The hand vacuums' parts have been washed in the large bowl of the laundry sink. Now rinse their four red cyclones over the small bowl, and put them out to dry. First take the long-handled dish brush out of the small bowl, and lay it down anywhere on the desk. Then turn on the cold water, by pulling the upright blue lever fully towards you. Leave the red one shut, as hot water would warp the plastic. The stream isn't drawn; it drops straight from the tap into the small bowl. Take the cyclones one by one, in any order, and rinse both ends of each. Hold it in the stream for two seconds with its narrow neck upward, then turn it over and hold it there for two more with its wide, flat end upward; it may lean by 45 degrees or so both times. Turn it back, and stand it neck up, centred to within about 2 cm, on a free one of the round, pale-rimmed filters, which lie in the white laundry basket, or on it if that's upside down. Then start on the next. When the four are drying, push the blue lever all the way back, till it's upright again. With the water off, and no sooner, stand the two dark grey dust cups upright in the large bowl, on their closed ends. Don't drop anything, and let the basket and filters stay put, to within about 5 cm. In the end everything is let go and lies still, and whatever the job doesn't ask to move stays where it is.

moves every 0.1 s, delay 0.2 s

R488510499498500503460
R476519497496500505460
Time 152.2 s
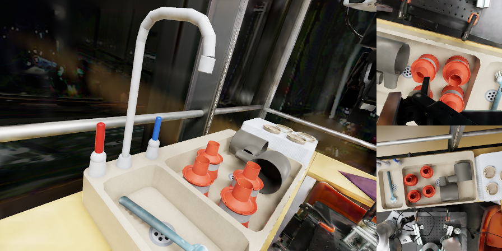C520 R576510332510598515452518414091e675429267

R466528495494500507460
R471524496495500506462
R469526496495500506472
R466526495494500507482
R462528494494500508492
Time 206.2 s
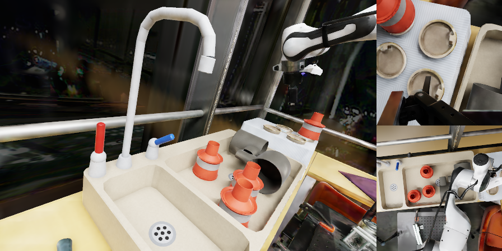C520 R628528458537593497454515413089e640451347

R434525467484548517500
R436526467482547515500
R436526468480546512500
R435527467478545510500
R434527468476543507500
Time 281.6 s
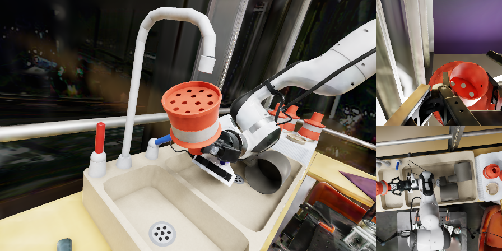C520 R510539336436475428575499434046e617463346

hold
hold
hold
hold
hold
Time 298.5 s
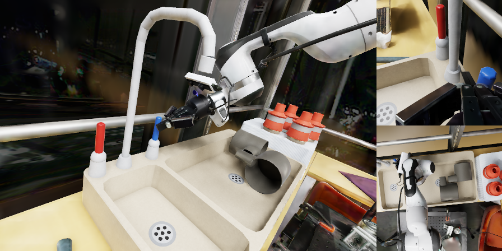C520 R487553377426549453449506586000e609459337

R496498509502503501500
R496498509502503501500
R496498509502503501500
R496498509502503501500
R496498509502503501500
R510496503503503503500
R524495498505503505500
R546488503507500501540
R567482508508496495540
R581483501511490485537
R588487487512484477527
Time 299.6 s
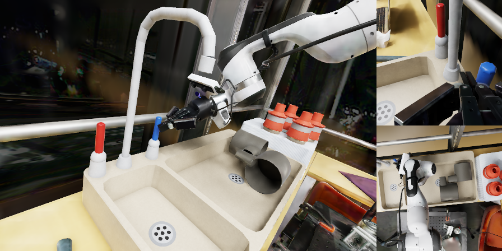C520 R490553379425549455450504586009e611458336

R587495473512480470517
R583502465512479467508
R581506467512479466500
R581508471513480466500
R583508479513480466500
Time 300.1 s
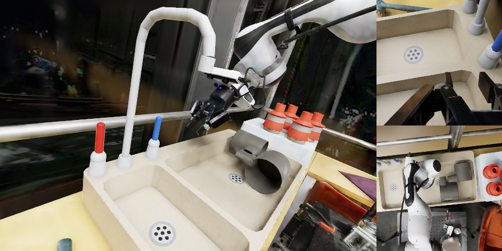C520 R516551381454575453435508576040e617448331

R584507484513481466500
R584506488513481466500
R584505491513481466500
R582506493513482466500
R580507494512482467500
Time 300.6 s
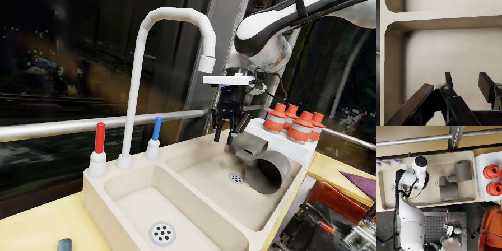C520 R541555379502593464426526562040e616444324

R577510494511482467500
R575512494510482468500
R572517494509483468500
R569522495507484468500
R566527495506484468500
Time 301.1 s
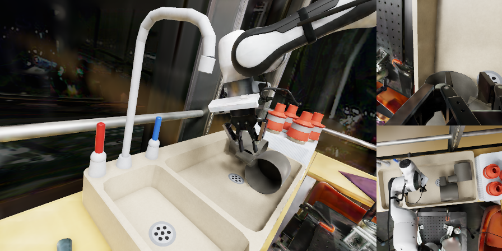C520 R566559382550586489430548553040e611445319

R564530496505485467500
R562531496505485467500
R561531497504485467500
R547520495502489476500
R533509494499493485500
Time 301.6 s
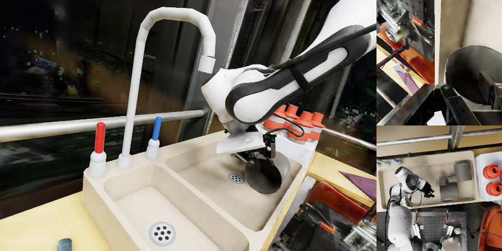C520 R583569383577563507442565549040e603451318

R522498493497497492500
R517491494496498496500
R515489493496499497500
R514490492495498497500
R512492492495498498500
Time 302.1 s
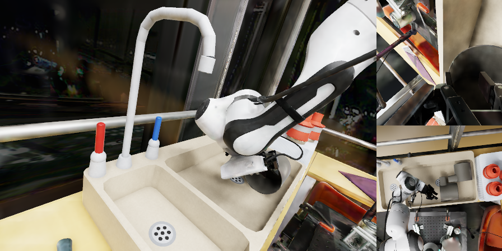C520 R590575384585551514450571549040e598457317

R510494492495498499500
R507497493497498499500
R504498495
R501500497
R499502499
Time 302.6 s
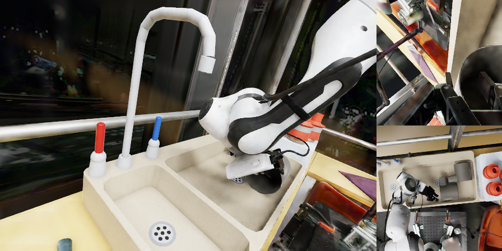C520 R593573382586549513451574546040e599455317

R498503501
R498503502
R498503502
R498503502
R498503502
R498503502
R498503502
R499502502
R499502502
